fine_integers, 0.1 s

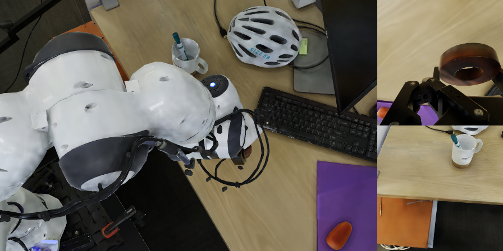R 565 -126 103, 19 -25 -95, 62 78 -8, 75. Camera 235 -329 1167, 21 30 -93, 82 -57 0
56493,-12593,10262,9288,27149,-2556,7464

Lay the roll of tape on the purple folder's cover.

60163,-16508,9845,9408,26593,-2690,3483
